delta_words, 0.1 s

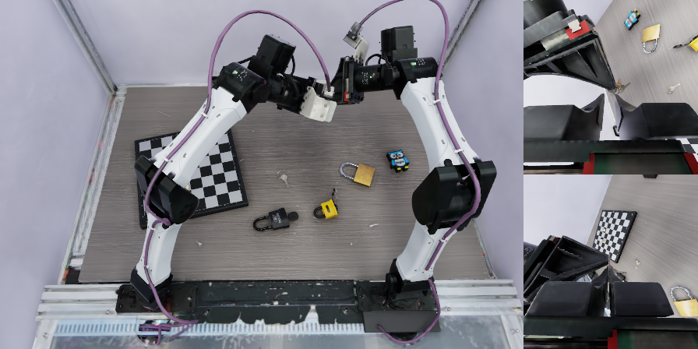R 126 646 574, -84 45 31, 54 70 46, 3. L 98 644 575, 76 60 26, -30 67 -68, 18. Camera 953, -2 87 49, 100 3 0

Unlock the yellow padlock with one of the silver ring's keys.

R up 1 away 1 tipaway 0 close 3 L left 1 down 3 near 1 tipleft 1 open 1
